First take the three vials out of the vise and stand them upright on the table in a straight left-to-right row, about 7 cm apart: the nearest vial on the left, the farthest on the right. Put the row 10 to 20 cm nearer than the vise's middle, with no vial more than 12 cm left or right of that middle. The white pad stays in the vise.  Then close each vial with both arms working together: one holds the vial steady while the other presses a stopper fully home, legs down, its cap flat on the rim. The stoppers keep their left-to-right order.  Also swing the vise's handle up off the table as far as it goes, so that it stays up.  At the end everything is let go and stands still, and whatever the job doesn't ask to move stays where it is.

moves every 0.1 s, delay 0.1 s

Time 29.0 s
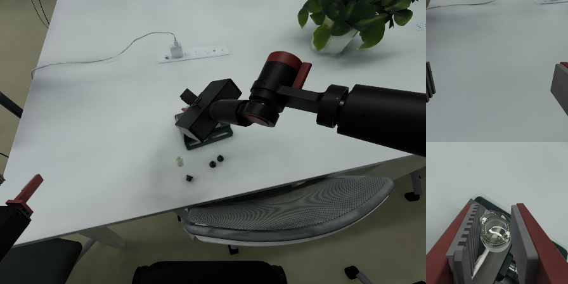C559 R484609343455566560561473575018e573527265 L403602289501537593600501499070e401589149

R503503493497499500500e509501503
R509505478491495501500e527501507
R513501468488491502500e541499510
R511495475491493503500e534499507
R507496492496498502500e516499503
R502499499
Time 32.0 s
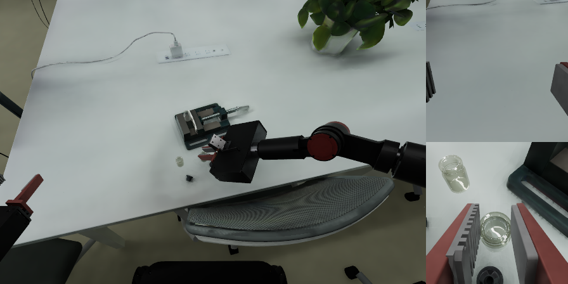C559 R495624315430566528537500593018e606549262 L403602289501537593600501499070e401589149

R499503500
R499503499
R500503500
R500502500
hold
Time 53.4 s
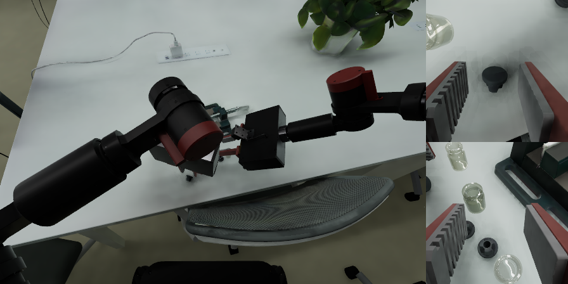C559 R508619318424563516520500598034e588516269 L487627303501600506595501470030e436565251

L500502500
L500504500500501500500
L500505500
L500505500499501501500
L501504500
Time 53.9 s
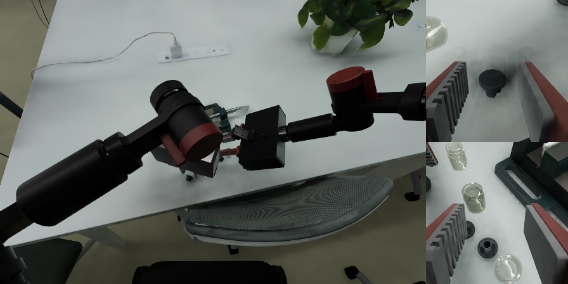C559 R508619318424563516520500598034e588516269 L487629303501600505595500469030e437565251

L501503500
L500503499
L500504500500501500500
L500504500
L500504500499501500500
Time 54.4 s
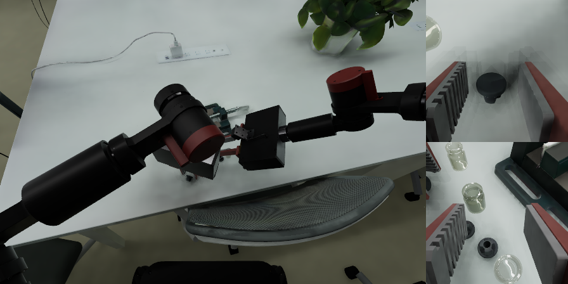C559 R508619318424563516520500598034e588516269 L488630303501600504595500468030e437565251

L500504500
L500504500
L500503500500501500500
hold
hold
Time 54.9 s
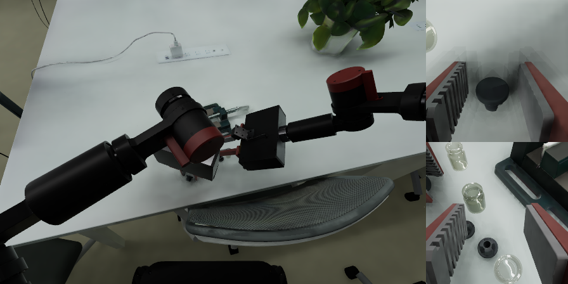C559 R508619318424563516520500598034e588516269 L488632303501600504594501467030e437564251

hold
hold
L500500501
L501499501
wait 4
L500500501500500500479
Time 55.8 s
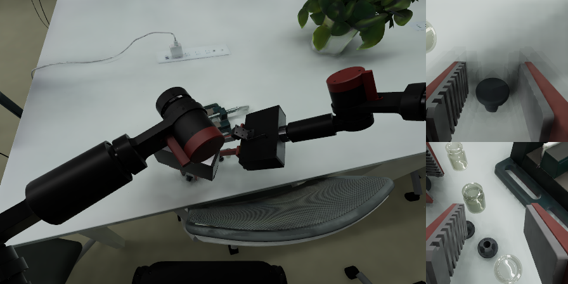C559 R508619318424563516520500598034e588516269 L488632303501600504594501466030e437564251

L500500501500500500479
L500500500500500500488
hold
hold
hold
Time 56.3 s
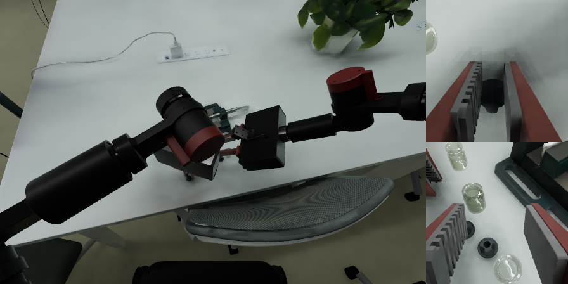C559 R508619318424563516520500598034e588516269 L488632303501600504594501466013e437564251

L500494500500500500505
L500488500
L500486500
L500491500
L500497500
hold
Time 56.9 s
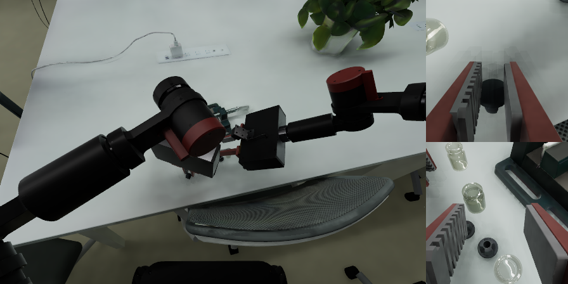C559 R508619318424563516520500598034e588516269 L488628303501600504594501466013e437563252

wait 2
L499494500
L498488500
L498487500
L499492500
L498495500507501496500
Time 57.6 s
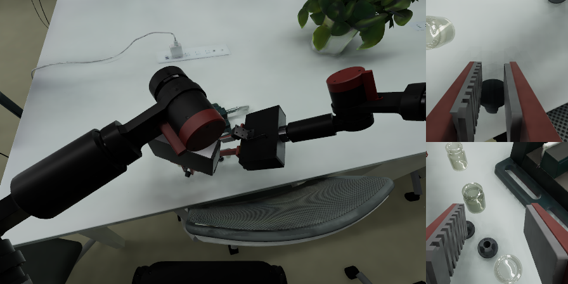C559 R508619318424563516520500598034e588516269 L488623303501600504594500466013e436564252

L497493500514502493500
L495493499515503492500
L493496498515503492500
L492497498515502492500
L492498498515502492500e477530470
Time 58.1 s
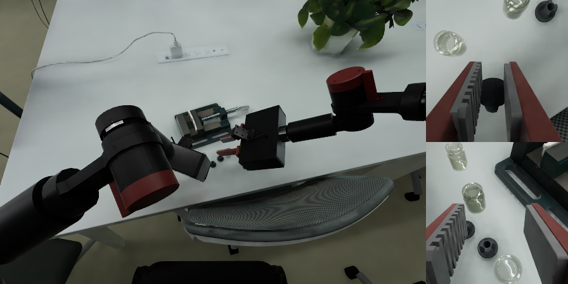C559 R508619318424563516520500598034e588516269 L486619303515595528592497462013e423577244

L491499498515502493500e478530464
L491501497515502493500
L491501498515502492500
L490501497514502492500
L494501498508502496500e492515468
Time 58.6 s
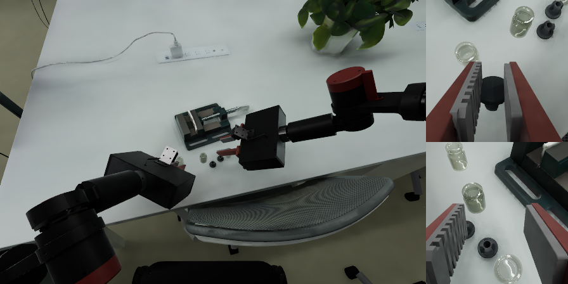C559 R508619318424563516521500598034e588516269 L481618303530579553590495457013e408590227

L495501498508502497500e498514466
L495501497511501494500
L493502497509501495500
L494502498508501496500
L494500499508501496500e492506470
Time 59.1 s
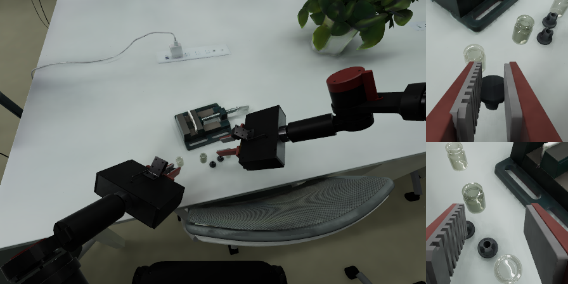C559 R508619318424563516521500598034e588516269 L479618302538566565588495453013e401597211

L495501498507502496500e495506470
L495501499507501496500
L497500499504500498500
L497501499504501499500
L497500500506501497500
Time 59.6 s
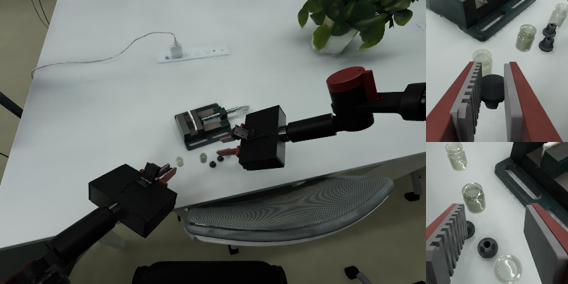C559 R508619318424563516521500598034e588516269 L477618301543555571587496451013e397598199

L497500499506501497500
L496500498506501497500
L496500498506501497500
L497501498506501497500
L497500499506501496500
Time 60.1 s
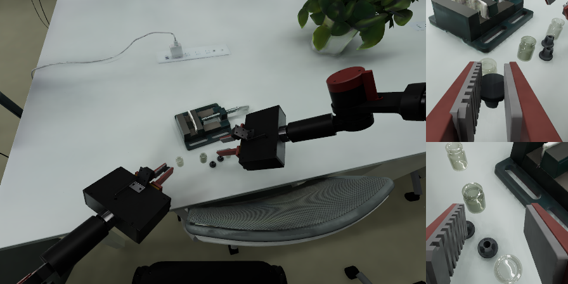C559 R508619318424563516521500598034e588516269 L475617301548543576586496449013e393598191

L496500499507501496500
L496500498507501497500
L497500498505501497500
hold
hold
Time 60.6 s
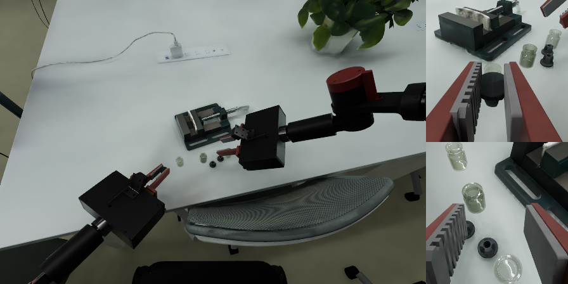C559 R508619318424563516521500598034e588516269 L473617301551532580585497447013e393598183

hold
hold
R485505497e491506499
R448513490e465517494
R419515482e447524488
R431509481e456519488
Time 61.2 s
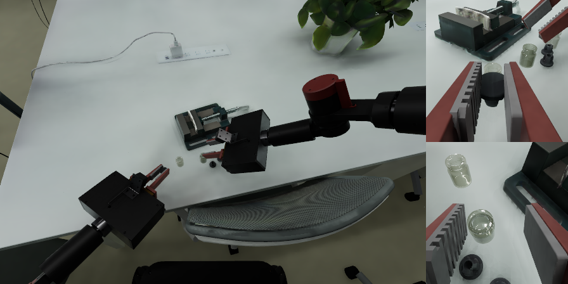C559 R494623316424563517521500598034e581520268 L473617301551532580585497447013e393598183

R470502490e482507494
R494500497
hold
hold
hold
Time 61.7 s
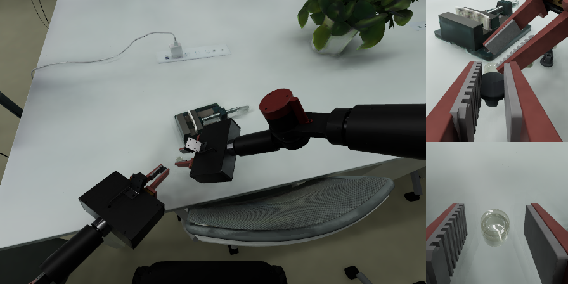C559 R480624311424563516520500598034e571524265 L473617301551532580585497447013e393598183

R500503500
R500506499
R500506498
R499505499
R499505500
R500505499
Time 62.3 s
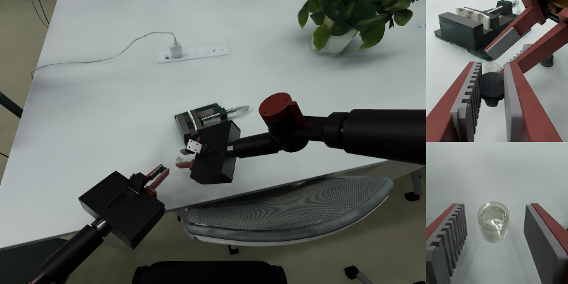C559 R481626312424563516521500598034e571526265 L473617301551532580585497447013e393598183

R500504499
R500503500
R500503500
R499503499
R500502500
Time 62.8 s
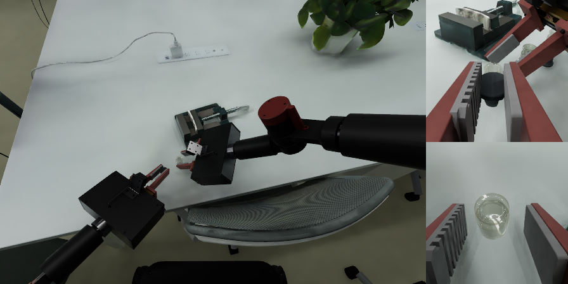C559 R481628312424563516521500598034e571528265 L473617301551532580585497447013e393598183

R500502500
R500503500
R500503499
R500503499
R499503500
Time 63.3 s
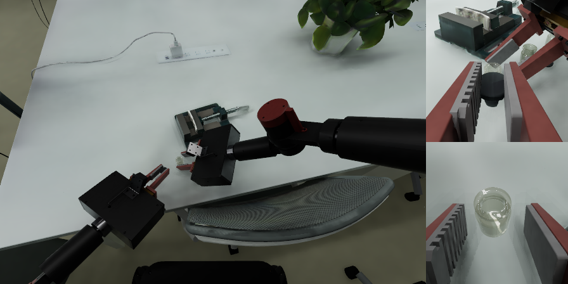C559 R481630312424563516521500598034e570530264 L473617301551532580585497447013e393598183

R499503500
R500502499
R500502499
R500502500
hold
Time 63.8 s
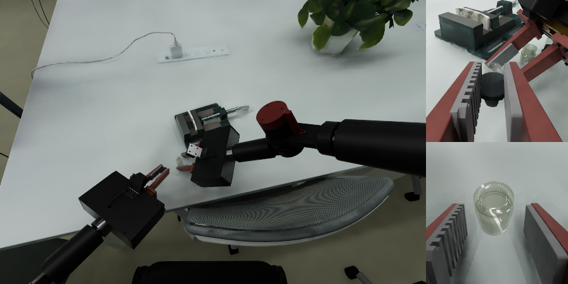C559 R481631311424563516521500598034e570531264 L473617301551532580585497447013e393598183

hold
hold
hold
R500500500500500500481
R500500500500500500481
R500500499500500500489
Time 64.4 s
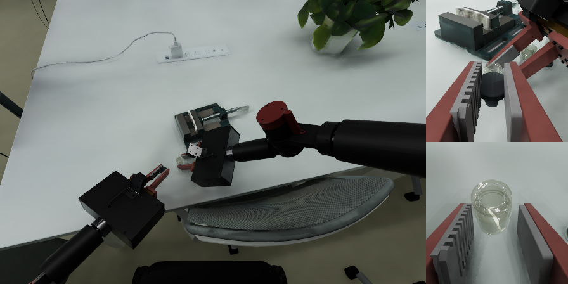C559 R481631312424563516521500598023e570531264 L473617301551532580585497447013e393598183

R500500499500500500495
hold
hold
R500500500500500500506
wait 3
L505502508e506502508
L516506526e517504524
L523507538e525504537
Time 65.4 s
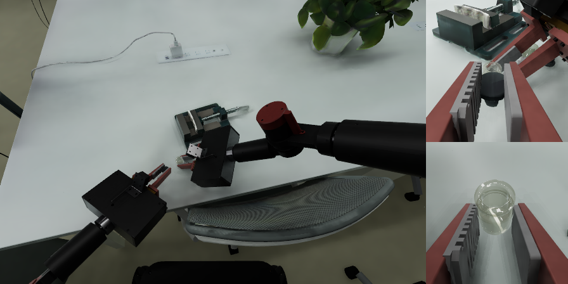C559 R481631311424563516521500598019e570531264 L475619303551532580585497447013e395598185

L520502531e520502530
L509499514e509500514
L502498503
hold
hold
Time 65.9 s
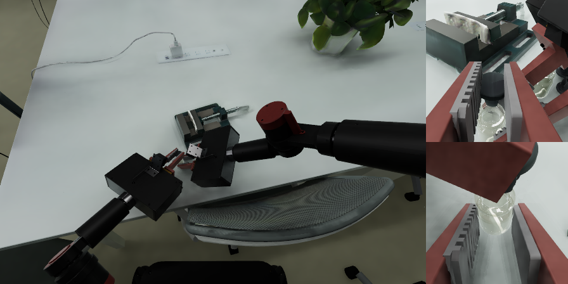C559 R481631311424563516521500598019e570531264 L481620313551532580585497447013e402599195

hold
L499501500
L498502499
L498503498
L498503498
L499503499
L500504500
L500504500
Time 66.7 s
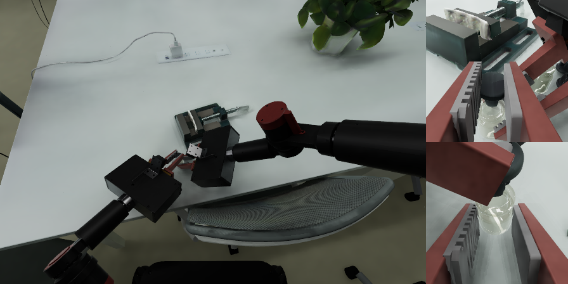C559 R481631311424563516521500598019e570531264 L480621313551532580585497447013e402599194

L500502500
hold
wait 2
L500502500
L500503500
L500503500
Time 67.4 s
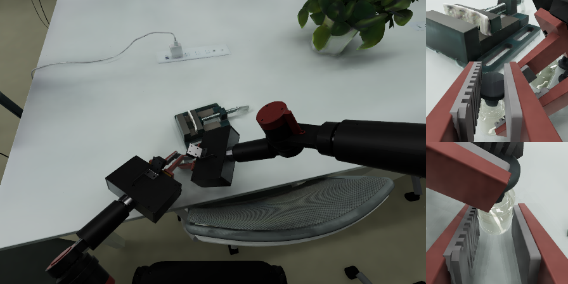C559 R481631311424563516521500598019e570531264 L480622313551532580585497447013e402599193

L500503500
hold
hold
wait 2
L500502500
L500503500
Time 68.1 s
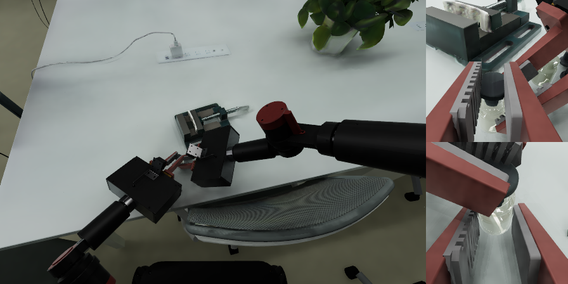C559 R481631311424563516521500598019e570531264 L480623313551532580585497447013e403599193

L500504500
L500504500
L500504500
L500504500
L500505500
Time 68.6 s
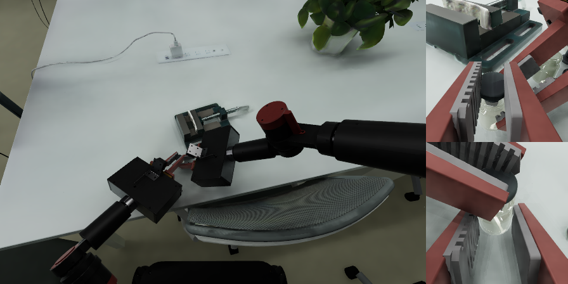C559 R481631312424563516521500598019e570531264 L480624313552531580584497447013e404600193

L499505499
L499504499
L500503500
L500502500
L499503499
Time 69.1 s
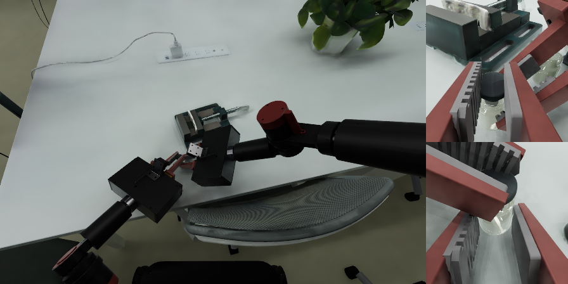C559 R481631312424563516521500598019e570531264 L480624313552530580584497447013e404600192

L499503499
L499502500
L499503499
L499503499
L499503500
L499503500
L499502499
L500502499
L499503500
L499501500499500501514
L500499499499500501511
L499495500500499500505
L500490499
L500489499
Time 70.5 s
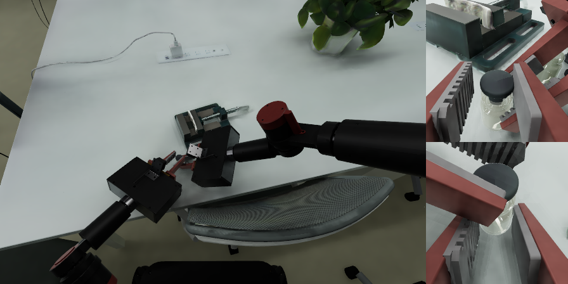C559 R481631311424563516520500598019e570531264 L480624313551531580585497447023e404600193

L500490500
L500495500
hold
hold
hold
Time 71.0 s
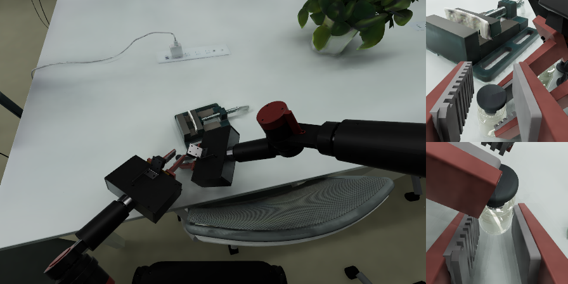C559 R481631311424563516520500598019e570531264 L480621313551531580585497447023e402599193

L499500500500500500482
L499500501500500500482
L500500500500500500492
hold
hold
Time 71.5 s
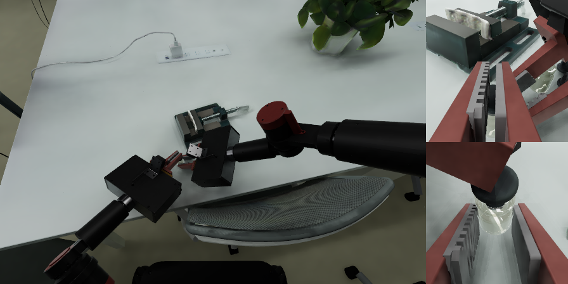C559 R481631311424563516520500598019e570531264 L480621313551531580585497447004e402599193

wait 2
L499500498
L500502498
L500504500
L500504500
L500504500
L500504500
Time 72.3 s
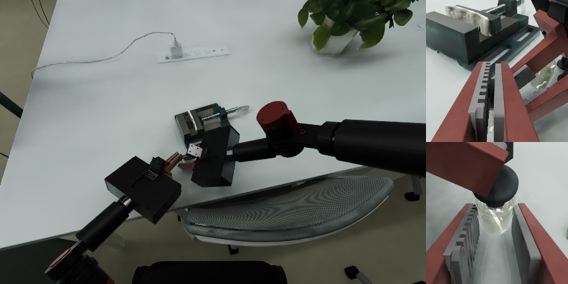C559 R481631311424563516520500598019e570531264 L480622312551531580585497447003e402600193

L500504500
L500504499
L500504499
L500503500
hold
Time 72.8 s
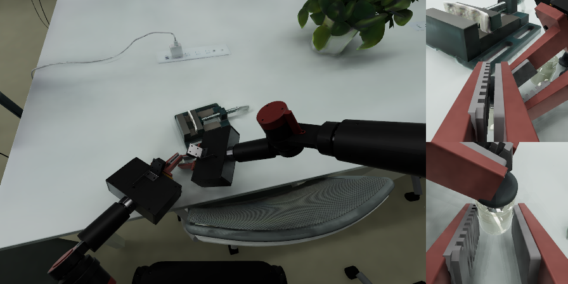C559 R481631311424563516520500598019e570531264 L480623312551531580585497447003e403600192

hold
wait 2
L499496498
L498493496
L498492496
L498492497
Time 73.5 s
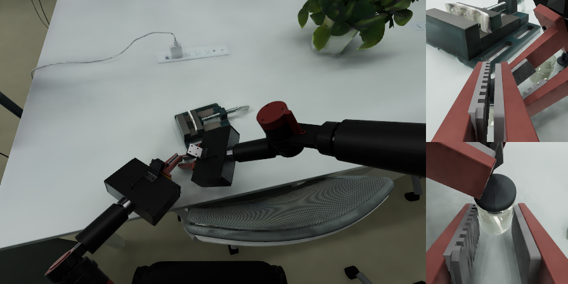C559 R481631311424563516520500598019e570531264 L479622311551531580585497447003e402600191

L498495498
hold
hold
hold
hold
R500500500500500500515 L500500501
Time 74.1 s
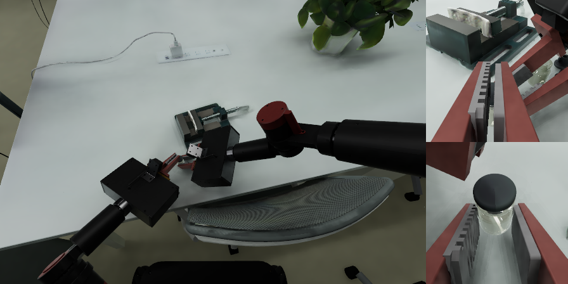C559 R481631311424563516520500598019e570531264 L479620311551531580585497447003e401599191

R500500500500500500515 L500499501
R500498501500500500508 L500497500
R500495501 L500497500
R500496501 L500498500
R501496501 L500498500
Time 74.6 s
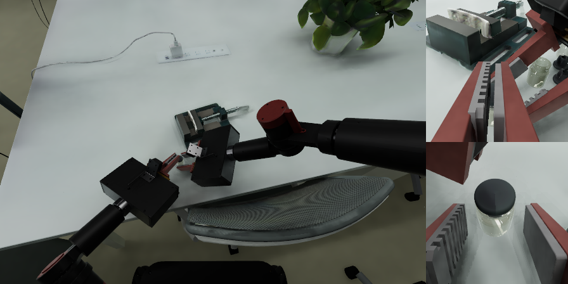C559 R481630311424563516520500598034e570530264 L479620310551532580585497447003e400599191

R501495500 L500498499
R500495500
R501496500 L499499499
R501496500
R501497501 L499499500
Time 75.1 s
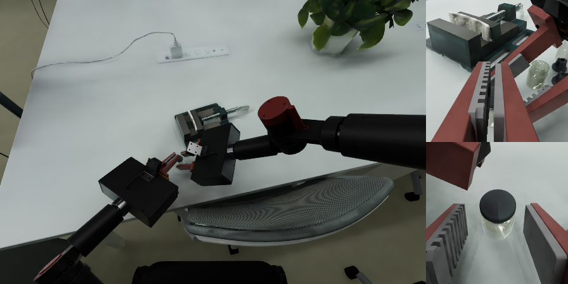C559 R481628311424563516520500598034e571528265 L479619310551531580585497447003e400599192

R500497500
R502494500 L499494499
R503490500 L499489498
R502493500 L499493499
R500498501
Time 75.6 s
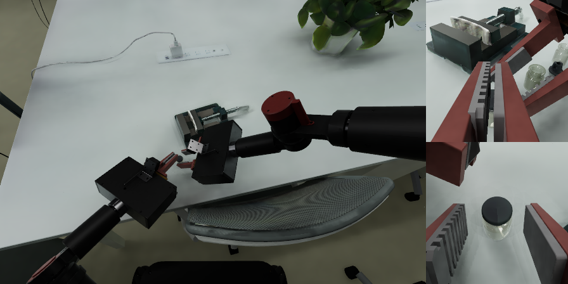C559 R481625311424563516520500598034e572525265 L478616309551531580585497447003e399599192

hold
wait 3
R508499503e507499502
R529495510500497501500e520497506
R551490517500494502500e532494509
R561486518500494502500e538492508
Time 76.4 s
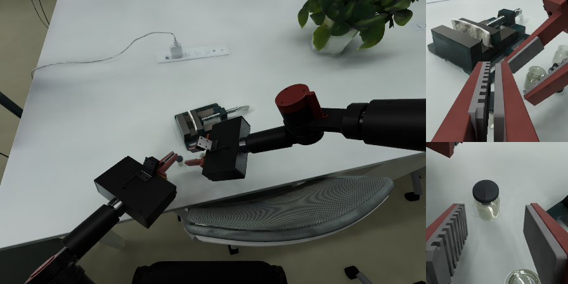C559 R490623313423562513516501599034e577523267 L478616309551531580585497447003e398599192

R557484513500494502500e536491506
R537488507500496502500e523494503
R516496504e510498501
R503499501
hold
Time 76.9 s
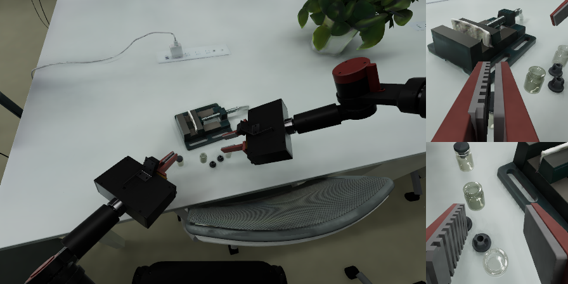C559 R510618319420560508510500600034e590521269 L478616310551531580585497447003e398599192

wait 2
R509503502e504504500
R530509506500497501500e513516500
R547513507501494502500e519525499
R541511505501496501500e516520499
R518505502e507508499
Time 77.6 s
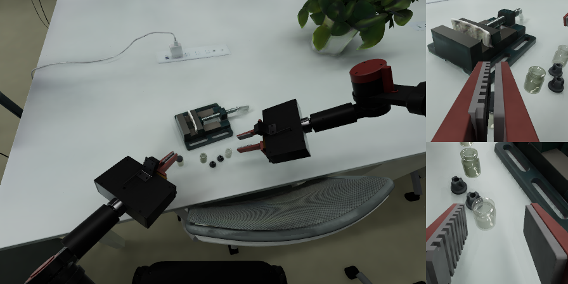C559 R523621321419559504504500600034e595527269 L478616310551531580585497447003e398599192

R503501500
hold
hold
hold
L500498500500500500527
L500496500500500500527
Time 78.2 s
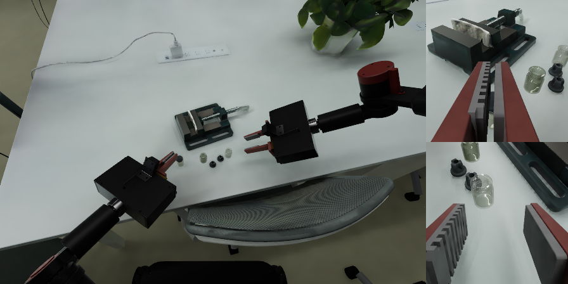C559 R526622321419559503504500600034e597528269 L478616309551531580585497447008e398599192

L500498500500500500517
L500500500500500500505
hold
hold
L499500503499500501500e500500504
L498502510498499503500e505500509
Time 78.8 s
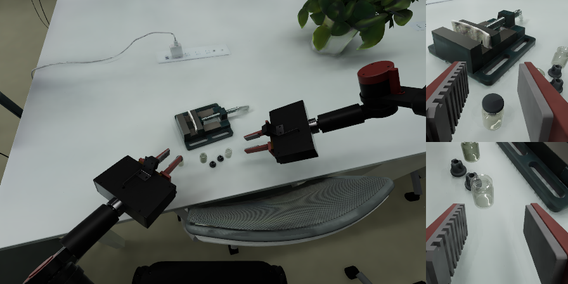C559 R526622321419559503504500600034e597528269 L478615310551532580585497447030e399599193

L498505518497498506500e513501515
L500506522495498508500e519500521
L504506522493500508500e523498526
L511505518492503509500e526496529
L519502512491506509500e527494530
